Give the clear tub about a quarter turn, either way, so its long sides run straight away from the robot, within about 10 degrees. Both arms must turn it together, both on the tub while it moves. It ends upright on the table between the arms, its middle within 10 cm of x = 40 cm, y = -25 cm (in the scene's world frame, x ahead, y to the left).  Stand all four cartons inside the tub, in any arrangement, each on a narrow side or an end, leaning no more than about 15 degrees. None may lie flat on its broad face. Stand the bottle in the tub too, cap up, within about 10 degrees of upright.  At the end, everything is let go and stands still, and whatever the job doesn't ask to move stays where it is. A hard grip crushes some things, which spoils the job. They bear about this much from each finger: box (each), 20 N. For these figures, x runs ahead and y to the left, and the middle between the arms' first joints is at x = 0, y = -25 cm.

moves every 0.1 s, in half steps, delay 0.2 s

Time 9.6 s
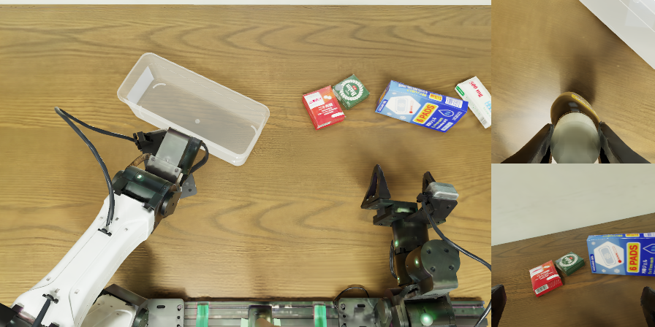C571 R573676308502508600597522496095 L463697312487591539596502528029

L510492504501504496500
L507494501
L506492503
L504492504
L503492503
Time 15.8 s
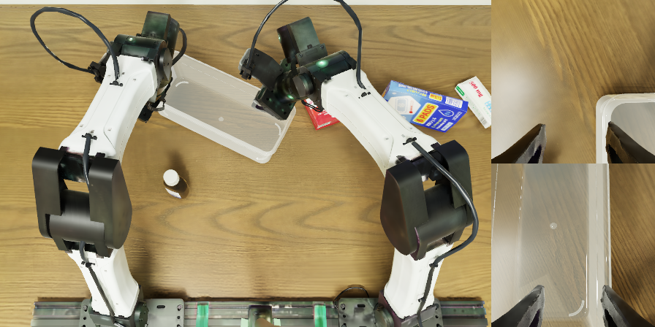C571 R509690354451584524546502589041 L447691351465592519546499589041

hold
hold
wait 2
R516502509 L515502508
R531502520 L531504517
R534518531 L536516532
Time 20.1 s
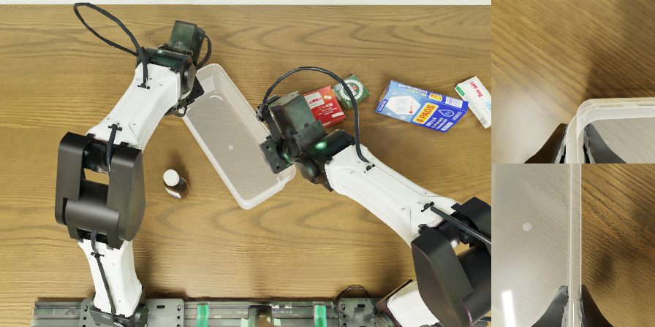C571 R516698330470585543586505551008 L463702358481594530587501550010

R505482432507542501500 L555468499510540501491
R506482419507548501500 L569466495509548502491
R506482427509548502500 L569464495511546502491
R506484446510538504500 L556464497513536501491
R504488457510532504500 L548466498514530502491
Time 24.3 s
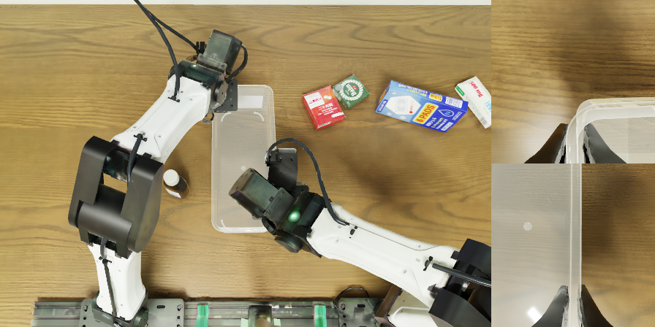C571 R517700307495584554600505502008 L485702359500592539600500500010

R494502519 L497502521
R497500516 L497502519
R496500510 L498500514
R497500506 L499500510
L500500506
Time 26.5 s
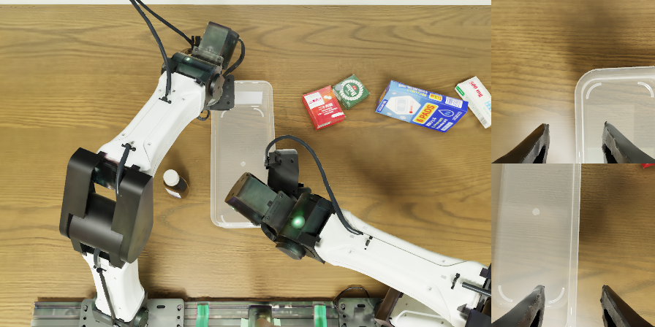C571 R517689302495584554600503504042 L483691355499592540600501500036

R559498557527488500516 L402476462523486507500
R565526535513490485500 L426492468512492508500
R560536532513486482517 L429486468515492508500
R553538540516484488517 L423484468520492507500
R563542546516482488508 L409482461525490509500
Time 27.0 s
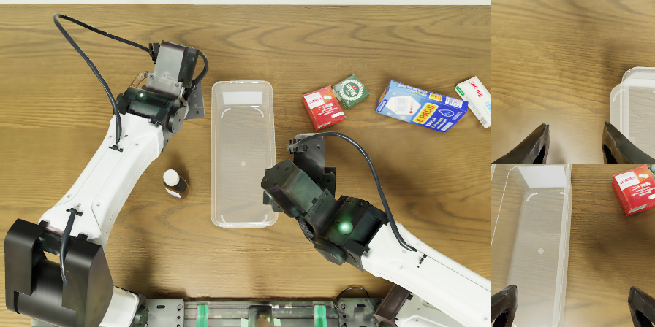C571 R523680311485572568599513508082 L468681349495582557600500509036

R549542526508482485500 L429484468519494509500
R544546523506480487500 L430490467516494509500
R541548532512478492500 L425494467519492509500
R550554540515478492500 L410494459522490509500
R535558518504480487500 L435494465517494508500
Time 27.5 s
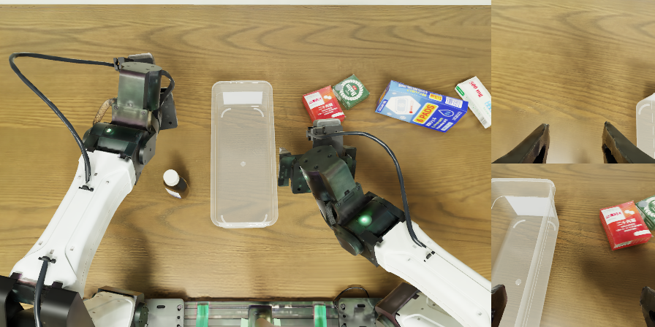C571 R533682325481557580598512515094 L453677345488570570599501517036

R531570517502478486500 L437496465516496509500
R532568527508478491500 L435498465519496509500
R544578535511478491500 L423498457522494509500
R529576510499478489500 L450500466514498505500
R522578509498476490500 L453504466514500505500
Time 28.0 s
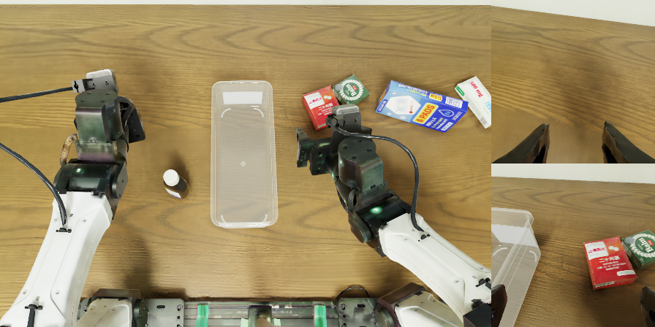C571 R541686336477544587597509521094 L438673340478558579597502525036

R519566515505478494500 L453504468516500503500
R525574517504480496500 L447504463514498505500
R520578505498480493500 L460504469514500505500
R510560492494482495500 L482508478507504504500
R501550490496486496500 L488512481506506503500
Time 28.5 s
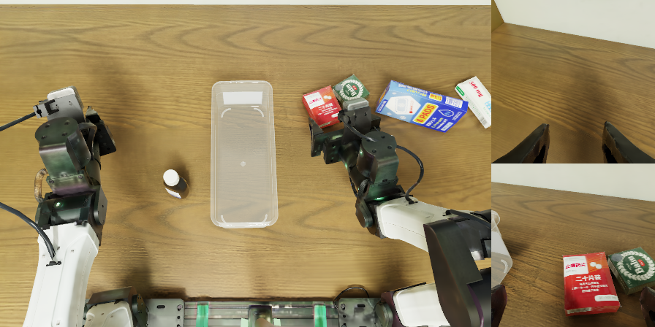C571 R548694345472535589596503529094 L425671335470545584594501533036

R500540494499488499500 L486508482506504503500
R504546496496490499500 L483508480506504503500
R507542495496492499500 L489508482506504503500
R504532498499492499500 L491508483504504501500
R503528500499492499500 L494510483504504501500
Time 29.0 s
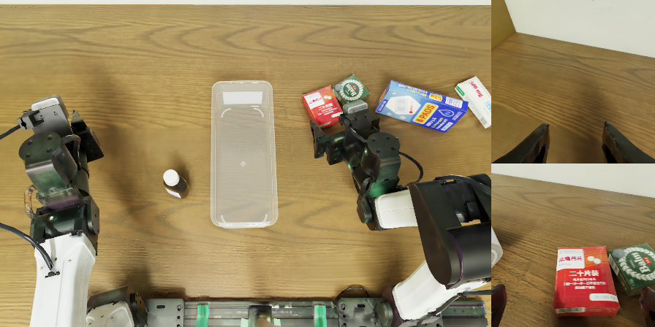C571 R549701347467533588594502534094 L419670333467539586594501535036

R503526503499494499500 L492508485504504501500
R503522506 L494510483504504501500
R503518503 L498510487
R503514497 L505512488
R501510496 L508510491499506501500
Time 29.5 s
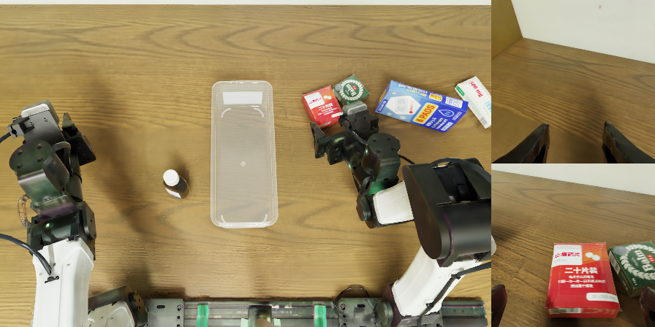C571 R550704349466532588593501536094 L416669331465535587593500537036

R501510496 L507510490
R501510496 L505510491
R503510494 L507510493
R501508496 L505510494
R501506496 L504506496
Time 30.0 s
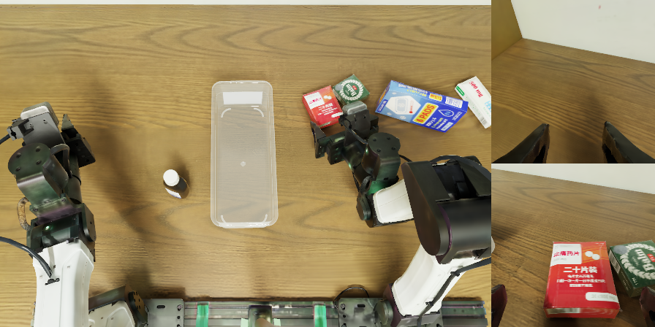C571 R550705349465533588593501536094 L416670330466535587593500536036

R498506496
R501504496
hold
hold
hold
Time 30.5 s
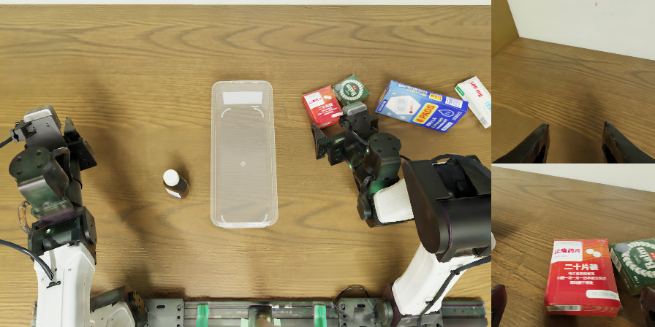C571 R550706349464533587593501537094 L417671330468535588594501534036

R500502497
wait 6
R501512501
R502520507
R501536514
R501542523
R497534533
R496526537
R495518533
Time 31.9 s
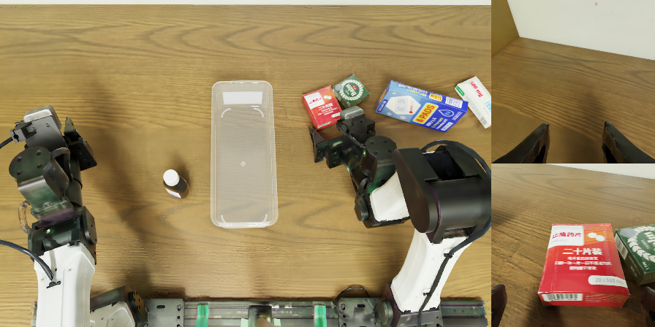C571 R550713350464535587593502537094 L417671330468535588594501534036

R494516530
R495508523
R497500519
R497494516
R497492516
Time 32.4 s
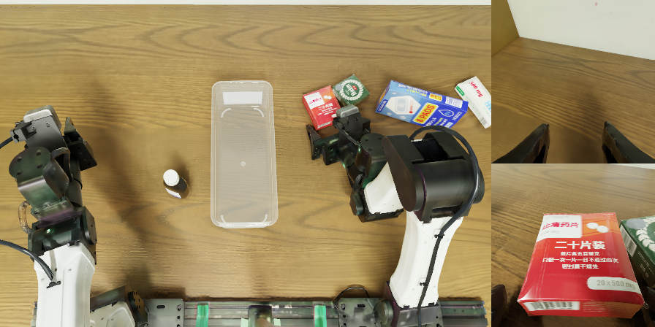C571 R549718353464535587593502537094 L417671330468535588594501534036

R497492516
R495492514
R496496510
R497498506
R497500503501500501473
R499500501500500500473
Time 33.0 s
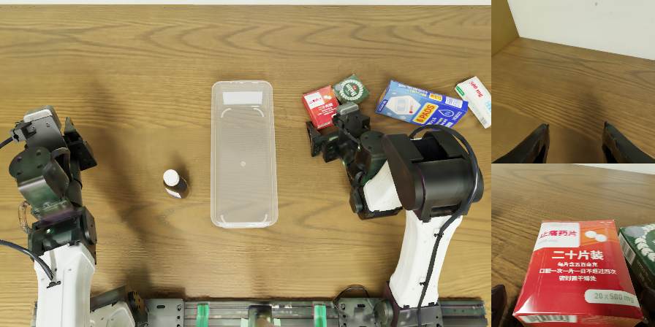C571 R549717354464534587593501537094 L417671330468535588594501534036

R499502499500500500487
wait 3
R501486499
R501470499
R501440499
R500412500
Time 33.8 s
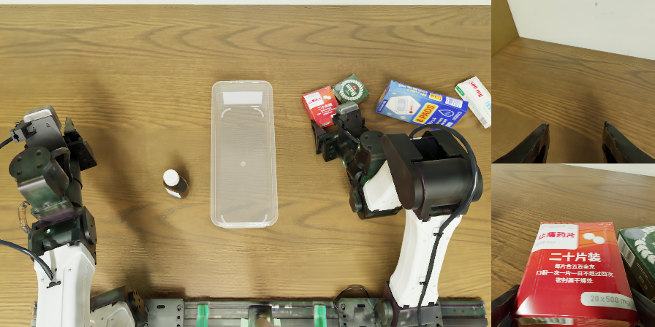C571 R549716355464534587593501537070 L417671330468535588594501534036

R500372500507500501500
R501350499510500501500
R500352500513500501500
R499364504514500502500
R499406507514500502500
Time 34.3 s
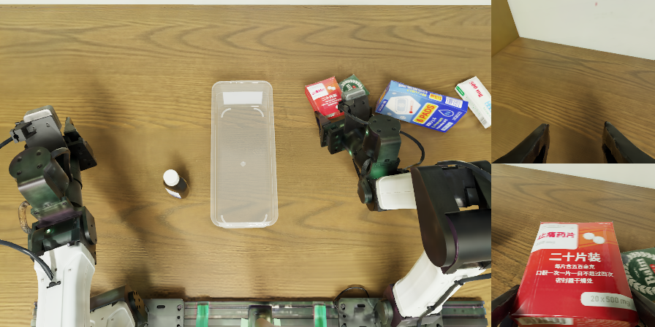C571 R549698353465538585593503537070 L417671330468535588594501534036

R500436508513500501500
R500462506509500502500
R499468504507500501500
R497466506509500502500
R499466507509500502500
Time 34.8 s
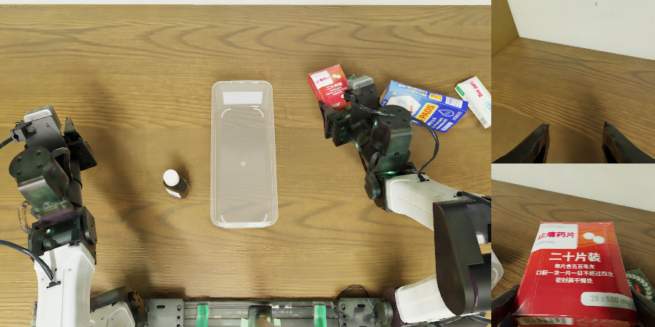C571 R549691354464537586593502537070 L417671330468535588594501534036

R500468506507500501500
R499478504
R499490501
hold
hold
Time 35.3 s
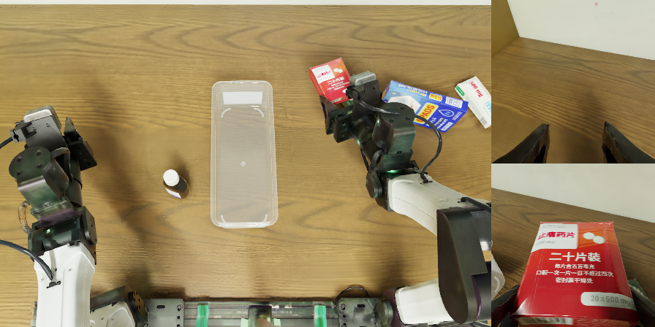C571 R549687354464533587593501537070 L417671330468535588594501534036

hold
R487498488493502499500
R473492476487504499500
R456476463483508498500
R448464459480512498500
R460464467486514498500
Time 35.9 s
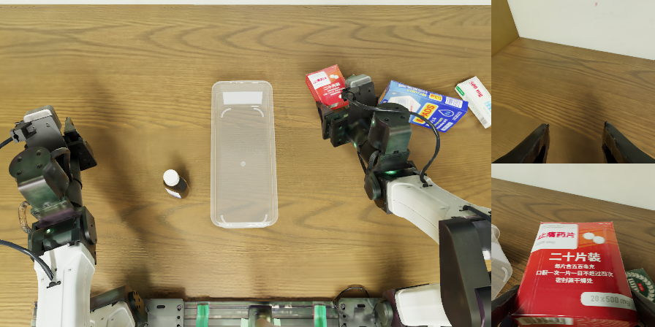C571 R546688351464541584593503538070 L417671330468535588594501534036

R464462468486518498500
R463470461479520497500
R460468458480520498500
R460462461483522498500
R460464458483522498500
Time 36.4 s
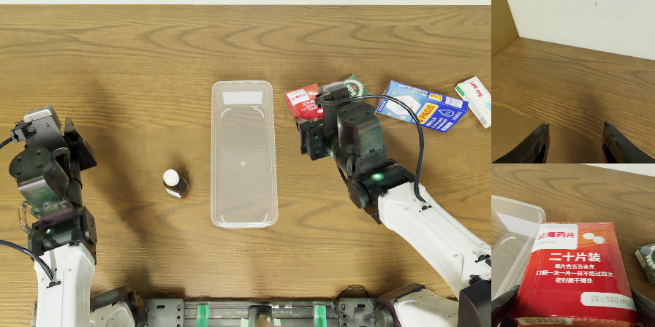C571 R534683339469558575594506534070 L417671330468535588594501534036

R460466458482522499500
R458464457482522499500
R457464455480524498500
R454470456480522498500
R451480456479524497500
